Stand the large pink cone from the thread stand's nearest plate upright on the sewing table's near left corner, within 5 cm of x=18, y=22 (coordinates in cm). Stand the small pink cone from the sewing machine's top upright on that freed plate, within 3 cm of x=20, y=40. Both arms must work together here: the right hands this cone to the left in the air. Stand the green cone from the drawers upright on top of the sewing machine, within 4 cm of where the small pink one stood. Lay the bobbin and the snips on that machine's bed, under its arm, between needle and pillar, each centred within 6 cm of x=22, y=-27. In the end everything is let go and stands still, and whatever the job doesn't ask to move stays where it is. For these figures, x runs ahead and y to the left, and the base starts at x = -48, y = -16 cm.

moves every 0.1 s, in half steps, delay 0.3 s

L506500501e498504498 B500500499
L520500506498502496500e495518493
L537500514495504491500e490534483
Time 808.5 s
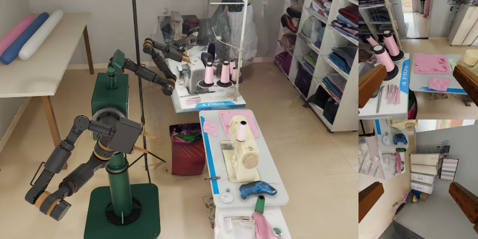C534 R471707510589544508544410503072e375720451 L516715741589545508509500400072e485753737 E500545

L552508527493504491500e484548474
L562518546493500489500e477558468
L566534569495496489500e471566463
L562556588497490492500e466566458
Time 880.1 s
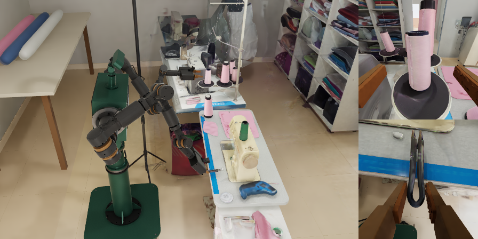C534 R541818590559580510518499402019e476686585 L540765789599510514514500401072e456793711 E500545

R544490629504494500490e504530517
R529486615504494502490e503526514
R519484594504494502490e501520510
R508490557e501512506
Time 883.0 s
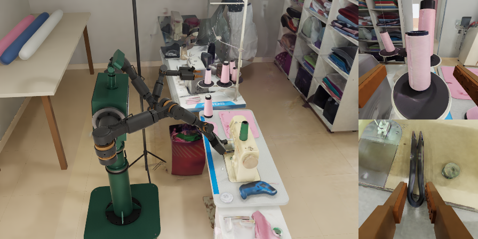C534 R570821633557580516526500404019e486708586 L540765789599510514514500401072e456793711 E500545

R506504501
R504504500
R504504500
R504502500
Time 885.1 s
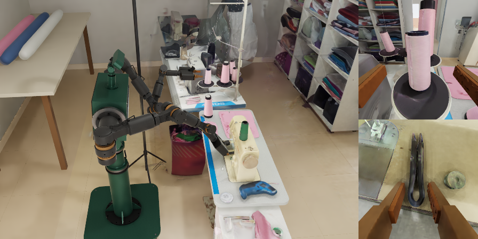C534 R574823634557580516526500404024e488713585 L540765789599510514514500401072e456793711 E500545

R480484494
R478480494
R484488496
R484488496
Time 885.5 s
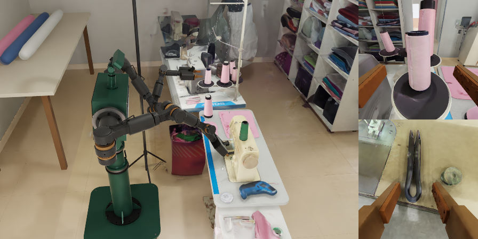C534 R572822632557581515526500403034e488711585 L540765789599510514514500401072e456793711 E500545

R480484496
R478482496
R482486496
R482486496
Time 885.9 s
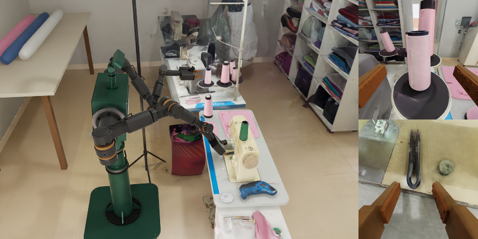C534 R568819631557581516526500403034e486705586 L540765789599510514514500401072e456793711 E500545

R480484494
R478484494
R482488496
R482486496
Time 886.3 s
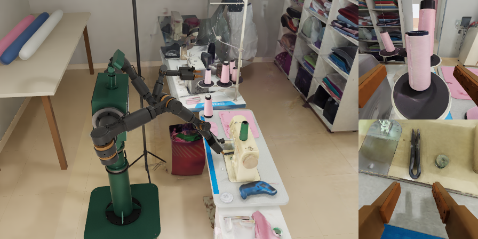C534 R564816630557581516526500403034e483700587 L540765789599510514514500401072e456793711 E500545

R478484496
R476482496
R484488496
R494494497
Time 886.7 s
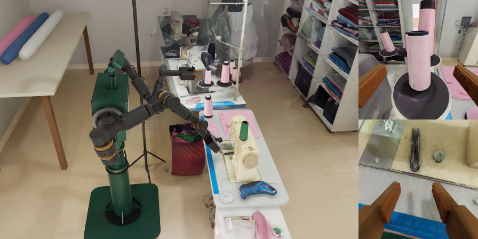C534 R560813629557581515526500403034e480696587 L540765789599510514514500401072e456793711 E500545

hold
hold
hold
hold
